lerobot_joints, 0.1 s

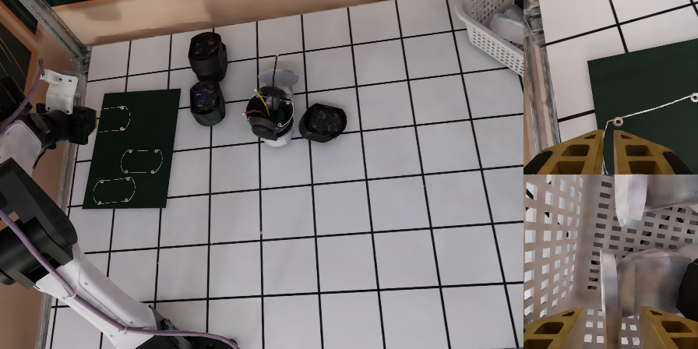R joints -14 127 112 -64 -9 -70, 469 -400 82, 21 11 -97, 82 -56 12, 34. L joints 37 117 82 -23 24 40, 441 546 73, 64 -4 -77, -16 -98 -9, 4. Camera -10 -20 877, 36 22 -91, 8 -98 -20
{"right_j1.pos": -14.0, "right_j2.pos": 127.0, "right_j3.pos": 112.0, "right_j4.pos": -64.0, "right_j5.pos": -9.2, "right_j6.pos": -70.2, "right_grip.pos": 36, "left_j1.pos": 36.9, "left_j2.pos": 116.6, "left_j3.pos": 82.4, "left_j4.pos": -22.7, "left_j5.pos": 24.3, "left_j6.pos": 39.5, "left_grip.pos": 4}

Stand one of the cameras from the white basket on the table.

{"right_j1.pos": -13.9, "right_j2.pos": 127.1, "right_j3.pos": 112.5, "right_j4.pos": -64.3, "right_j5.pos": -9.1, "right_j6.pos": -70.2, "right_grip.pos": 0, "left_j1.pos": 36.9, "left_j2.pos": 116.6, "left_j3.pos": 82.4, "left_j4.pos": -22.7, "left_j5.pos": 24.3, "left_j6.pos": 39.5, "left_grip.pos": 0}
